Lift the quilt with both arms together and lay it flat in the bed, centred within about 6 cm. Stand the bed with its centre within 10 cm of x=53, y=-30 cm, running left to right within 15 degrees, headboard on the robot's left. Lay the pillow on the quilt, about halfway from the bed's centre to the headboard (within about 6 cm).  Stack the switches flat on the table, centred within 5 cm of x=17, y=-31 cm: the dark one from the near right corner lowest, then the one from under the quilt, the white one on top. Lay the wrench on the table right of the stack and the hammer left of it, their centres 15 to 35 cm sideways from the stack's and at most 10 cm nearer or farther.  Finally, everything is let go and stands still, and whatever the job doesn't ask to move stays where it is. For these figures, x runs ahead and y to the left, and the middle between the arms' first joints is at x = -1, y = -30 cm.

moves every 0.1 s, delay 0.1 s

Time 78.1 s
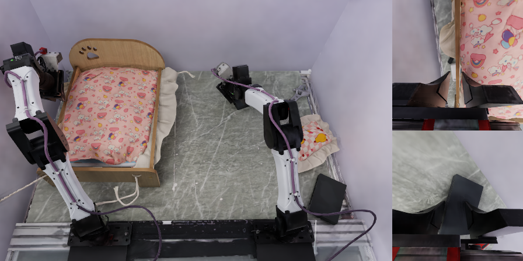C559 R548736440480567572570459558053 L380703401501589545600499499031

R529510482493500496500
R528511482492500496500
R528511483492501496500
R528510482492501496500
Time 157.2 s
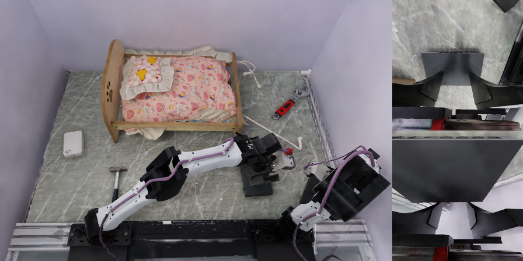C559 R635739319505600499550499586066 L562733338549587504507501400073

R463506520501492510505 L444520498498500513500
R461506520501491510505 L443520498498500510500
R462506518501492510500 L449519498499500508500
R459506517501490510500 L451517500499500505500
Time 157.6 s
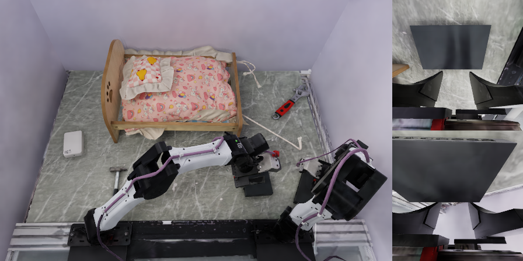C559 R630739326503600499542499591073 L547735336541591503507500400073

R457506516501490510500 L455513502
R459506513500491510500 L459513501
R456506512500490510500 L458511500
R454505510500490510500 L458511499
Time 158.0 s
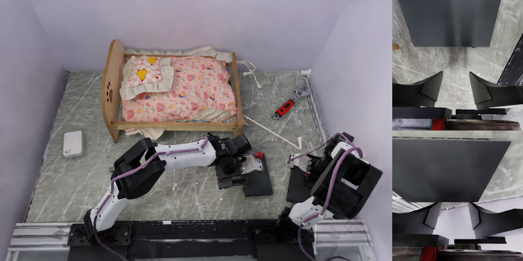C559 R623739333501600501531499595074 L534735336539592503507501400073

R457505507499491510500 L459514496498501502500
R454505506499489510500 L456515495498502503500
R454505504499488510500 L456514496498502502500
R457505502499489509500 L458516494497502502500
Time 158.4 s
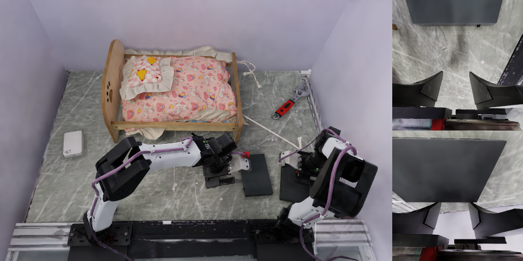C559 R614739338498600501519499598074 L523734336540592505507503400073

R454505499498489509500 L454516494496501503500
R453505497498489509500 L454515494496501502500
R456504495498490509500 L457516492496502503500
R457505492497491509500 L454516491496502503500
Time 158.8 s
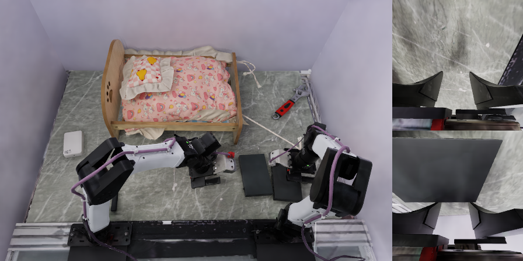C559 R605739342496600501506499600074 L511734336540591506507503400073

R459505490497493509500 L454516491496502503500
R462505488497495508500 L456518490495502503500
R469505487497498508500 L453518489495502503500
R476505485497500508500 L452517489495502503500
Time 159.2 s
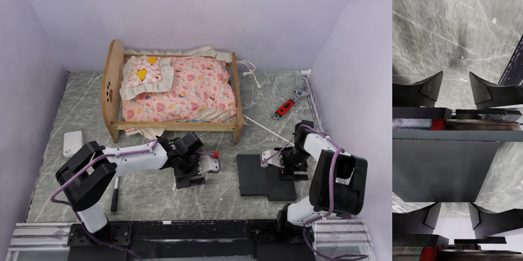C559 R598739344495600501497499600074 L499734336541591507507504400073

R481506485496501508500 L460518488494502503500
R482506485496501508500 L460517488494502504500
R482506485496501508500 L461517486493502504500
R482506485496501508500 L465520484492502505500
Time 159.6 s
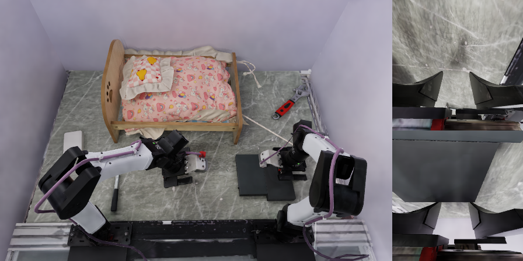C559 R598739344495600501497499600074 L489733337542590509507506400073

R482506486496500508500 L474519484492502505500
R485505488497500507500 L485518484492502504500
R489503491497499505500 L490511482491502505500
R494501494498499503500 L492504483491501505500
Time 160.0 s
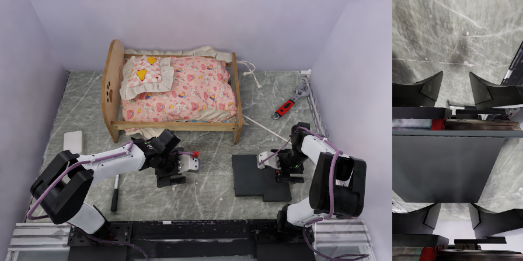C559 R594740342489599499498501600074 L485733337542590509507507400073

R499499498 L493498483491501505500
R502499500 L495498487492500504500
R503499501 L496498488492500503500
R503499501 L496501487492500504500
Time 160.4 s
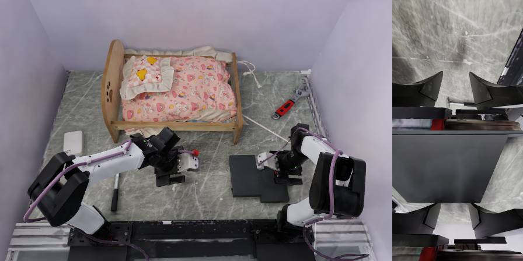C559 R592741340486599498498502600074 L484730337542591509506507400073

R503499501 L496503486491500504500
R503499501 L497502487492500504500
R503499501 L497502486492500504500
R503499501 L497502486492500504500
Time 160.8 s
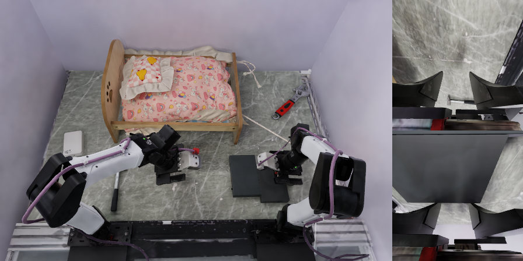C559 R592741340486599498498502600074 L485727337541591508506506400073

R503499501 L498502486492500504500
R503499501 L497505487492500504500
R503499501 L496508487492500504500
R503499501 L495511487492500504500
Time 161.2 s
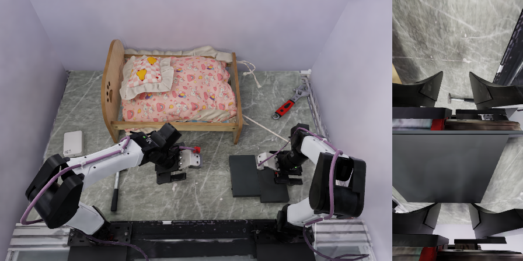C559 R592741340486599498497502600074 L485724337542591508506506400073

R503499501 L495511487492500504500
R503500502 L496511488492499504500
R503500502 L496511488492500504500
R503500502 L497510489493500503500
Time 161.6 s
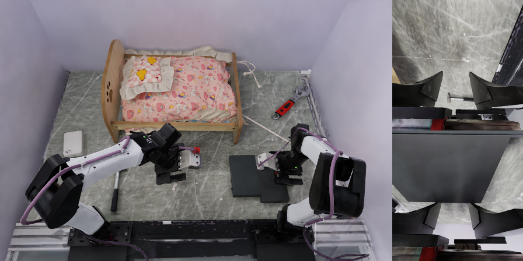C559 R592740340486599497497502600074 L485724336541591507506505400073

R503500502 L498510492494500503500
R502500502 L499508495496500502500
R502500502 L499506497497500501500
R501500502 L500502499
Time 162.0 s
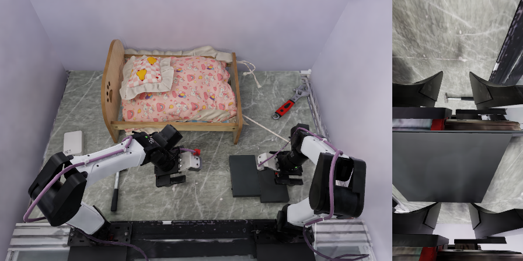C559 R593740340487599497497503600074 L484726334538592502506500400073

R501500503
R500500503
R500500502
R497500499 L485495500501497497500
R495500496 L472490499502495494500
R492500492501502500500 L459486497503494492500
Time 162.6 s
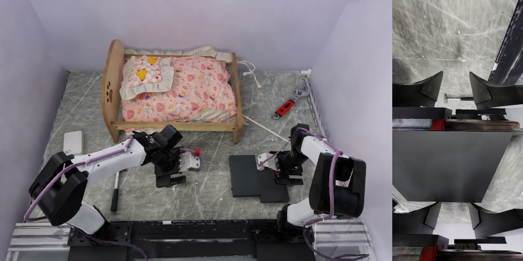C559 R593740340487599497497502600074 L484726333539592501506499400073

R492500493 L464487497503495493500
R488500494 L465488494503497493500
R483501494499501502500 L464492491501498493500
R478502494498501504500 L456493488500497492500
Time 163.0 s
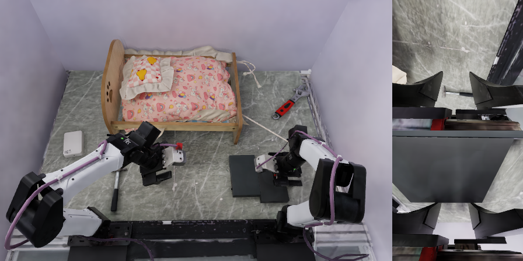C559 R592740339490599499497500600074 L473720334547588509515502401073

R480503494498501505500 L465494491500498494500
R477504494498501506500 L468493489501500493500
R472504493498501507500 L467494487500501493500
R466504494498501508500 L459493485500499491500
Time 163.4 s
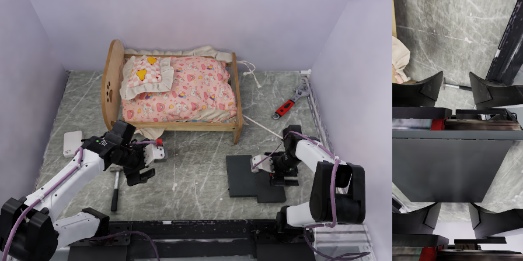C559 R588739339491600500496500600074 L462716334553584514522502403073

R470504493497501508500 L468495487500500493500
R468504493497502509500 L471495484500502492500
R465504493497503509500 L472494483499503491500
R459504493497502510500 L464489485500500490500
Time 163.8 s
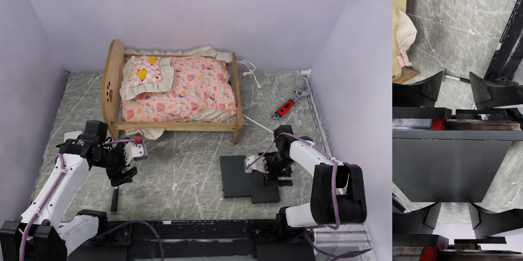C559 R582739339490600500494500600074 L450713333558579519529502404073

R465504494497502510500 L474489488501501492500
R464504494497503510500 L478486489503503491500
R463504495497503510500 L476485488503504489500
R457504494497502510500 L468482488503501487500
